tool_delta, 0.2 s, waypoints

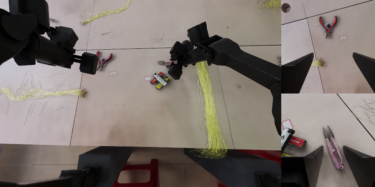R 122 517 311, -53 80 28, 46 0 89, 43. L -248 361 223, 1 95 31, 97 7 -22, 86. Camera 531, -6 96 28, 100 6 0

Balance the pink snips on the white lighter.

R500500500500499501457 L500500500500500500500
